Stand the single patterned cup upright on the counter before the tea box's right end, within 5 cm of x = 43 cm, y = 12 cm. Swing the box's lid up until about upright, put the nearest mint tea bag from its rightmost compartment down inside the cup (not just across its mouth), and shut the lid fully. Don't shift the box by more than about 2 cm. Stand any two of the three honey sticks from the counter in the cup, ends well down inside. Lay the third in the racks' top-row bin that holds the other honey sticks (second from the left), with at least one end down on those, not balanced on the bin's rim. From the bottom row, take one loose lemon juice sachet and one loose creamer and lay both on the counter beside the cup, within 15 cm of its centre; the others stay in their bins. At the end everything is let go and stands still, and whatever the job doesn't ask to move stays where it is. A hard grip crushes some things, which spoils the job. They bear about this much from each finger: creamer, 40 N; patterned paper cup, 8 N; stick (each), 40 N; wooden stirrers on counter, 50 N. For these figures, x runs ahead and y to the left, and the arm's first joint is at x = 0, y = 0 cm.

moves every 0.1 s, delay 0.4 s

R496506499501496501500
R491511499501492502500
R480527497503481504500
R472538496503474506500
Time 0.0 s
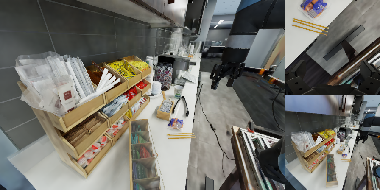C528 R580547355502600500595499532085

R465550494505465508500
R463553494505463509500
R461555493506461509500
R461554493505461508500
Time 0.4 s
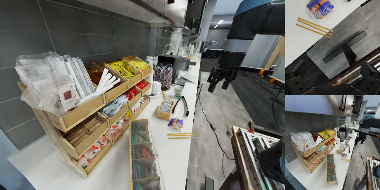C528 R576552355498600502589501545085

R462554492505461508500
R462555492505461508500
R464553492505464508500
R466550493504466508500
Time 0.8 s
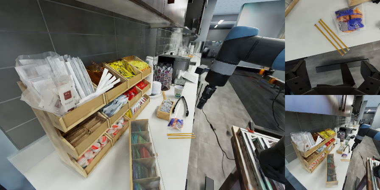C528 R562570354484599506559505581085

R476537494503475506500
R484527494502483504500
R494513496501493501500
R498507496500497500500
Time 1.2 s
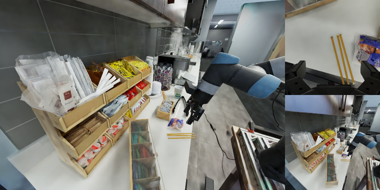C528 R548589352472596502515502599085

R501502497
R501502498
R501502498
R501502498
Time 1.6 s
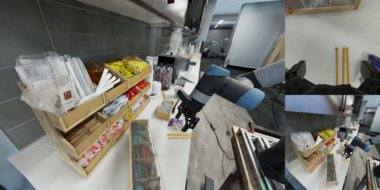C528 R542597351467594499496499600085

R501501498
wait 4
R503506501500500499489
R505510502500500499489
R509517504500500499473
R510519505500500500483
R511521505500500500468
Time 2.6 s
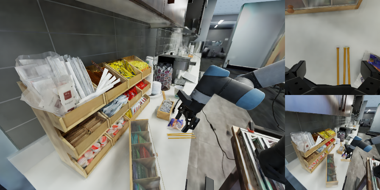C528 R542597350467594499495500600085

R510521505500500500482
R511521505500500499468
R511521506500500499482
R510524505500500499473
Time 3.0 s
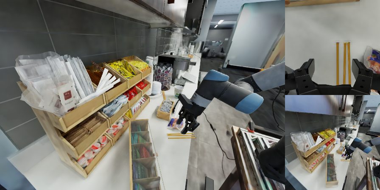C528 R545603351468595499495500600058

R508527505500500500487
R505525503500500500489
R502520503
R500513502
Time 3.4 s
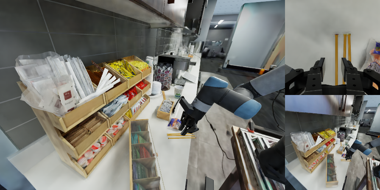C528 R549611353469595498495500600026

R500509501
R500504501
R501502501
hold
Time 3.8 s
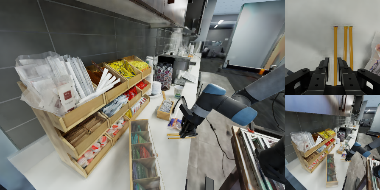C528 R551619353469595498495500600014

hold
R499500502
R499500502
hold
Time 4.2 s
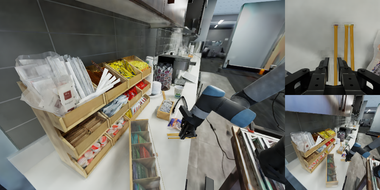C528 R551620353469595498495500600014

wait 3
R500500502
R500501502
R500502501
hold
hold
R500502500
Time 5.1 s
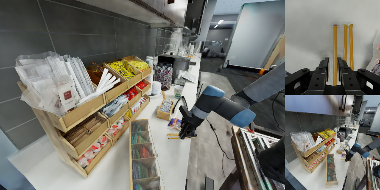C528 R551621354469595498495500600014

R500502500
R500502500
R501501499
R501502499
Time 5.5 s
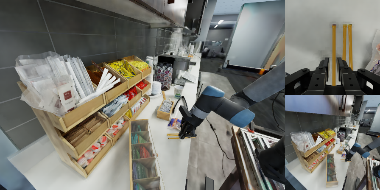C528 R550621354469595498495500600014

R501502499
hold
R500501500
hold
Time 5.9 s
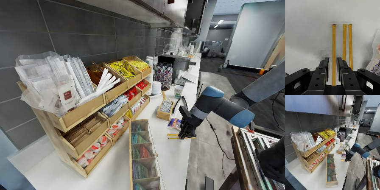C528 R551622354469595498495500600014

R500502500
hold
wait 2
R500501500
hold
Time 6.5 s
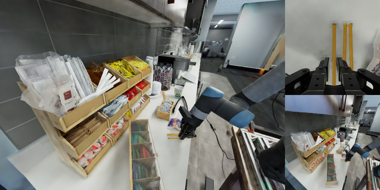C528 R551622354469595498495500600014

hold
R500501499
hold
hold
R500501500
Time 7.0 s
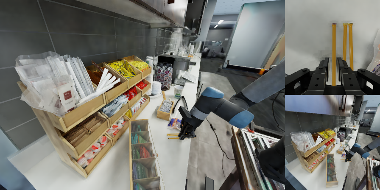C528 R550622354469595498495500600014

hold
hold
R500500500
hold
hold
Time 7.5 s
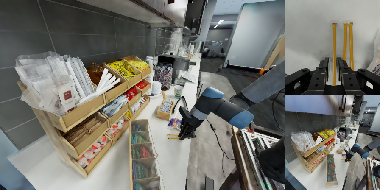C528 R551623354469595498495500600014

R500499500
R500498500
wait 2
R500498501
R500498501500500500486
R500498501500500500486
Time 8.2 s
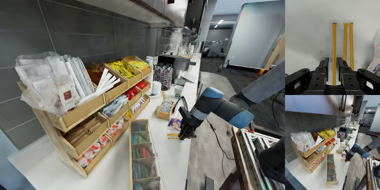C528 R551623354469595498495500600014

R499499500500500500487
R500499500500500500494
R500500500500500500494
R500500500500500500494
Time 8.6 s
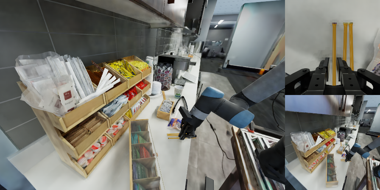C528 R551622354469595498495500600009

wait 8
R500493500
R500486500
R500472500
R500465501
R501447501
